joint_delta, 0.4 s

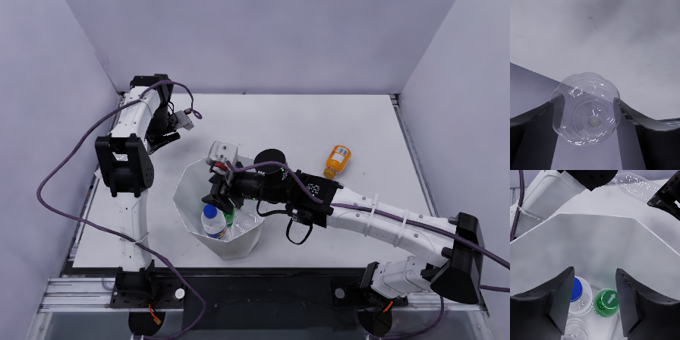R joints 61 82 69 -3 -14 -6, 183 114 283, 24 93 -27, 97 -24 4, 48. L joints -3 138 131 -84 -16 53, 445 364 97, 0 27 -96, -82 -55 -15, 56. Camera -110 10 854, 51 0 -86, 0 -100 0

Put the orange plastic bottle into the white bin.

R469445520467581536502 L507373511469621494459
